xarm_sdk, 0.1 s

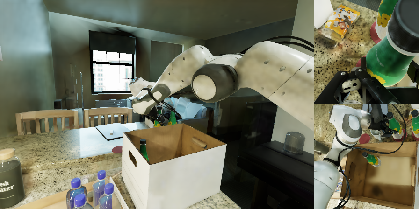R 805 6 238, 18 -57 -80, -94 -33 2, 62. Camera -7 479 549, 86 -48 -19, -48 -87 4
arm.set_servo_cartesian([804.9, 6.0, 238.3, 178.3, -36.4, -69.6])
arm.set_gripper_position(594)

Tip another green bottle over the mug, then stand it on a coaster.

arm.set_servo_cartesian([814.8, 4.2, 233.6, 179.1, -40.0, -69.5])
arm.set_gripper_position(207)
